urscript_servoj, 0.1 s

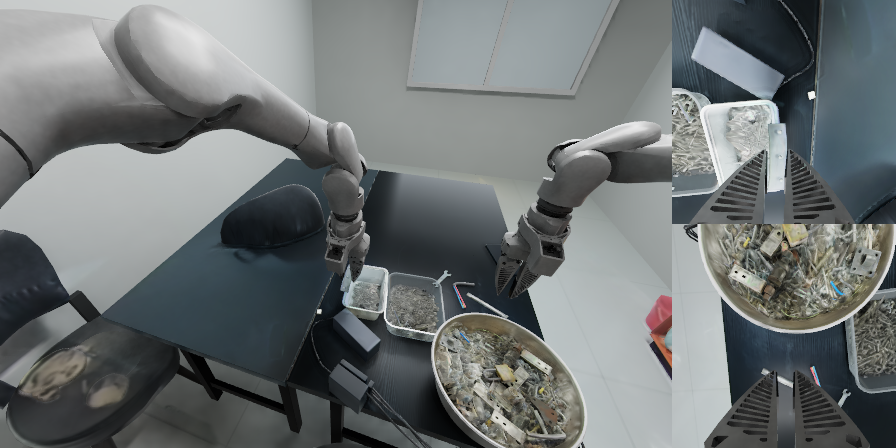R joints 45 -66 -109 -76 -18 58 63, 499 -401 137, 0 0 -100, 35 94 1, 20. L joints -59 -3 143 -65 11 -40 -26, 575 -12 111, 18 -5 -98, 33 95 1, 24. Base. Camera 52 23 669, 81 0 -59, 0 -100 0
servoj([0.7785, -1.1468, -1.8993, -1.3189, -0.3091, 1.0130, 1.0971]) # right
rq_move(212) # right
servoj([-1.0360, -0.0518, 2.5015, -1.1356, 0.1868, -0.6975, -0.4551]) # left
rq_move(204) # left
set_base([0.000, 0.000, 0.0000])

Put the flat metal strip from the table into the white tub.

rq_move(209) # right
servoj([-1.0270, -0.0911, 2.4782, -1.0829, 0.0659, -0.7040, -0.5287]) # left
rq_move(214) # left
set_base([0.000, 0.000, -0.0007])
